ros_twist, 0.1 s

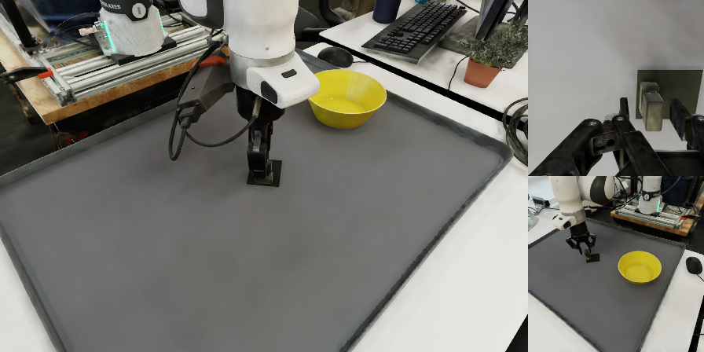R 587 -65 52, 0 0 -100, -67 74 0, 42. Camera 920 -354 475, -52 46 -72, 66 75 1

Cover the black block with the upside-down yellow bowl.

twist: {linear: {x: 0.031, y: 0.063, z: 0.166}, angular: {x: 0.41, y: 0.00, z: 0.22}}
gripper: {position: 0.042}
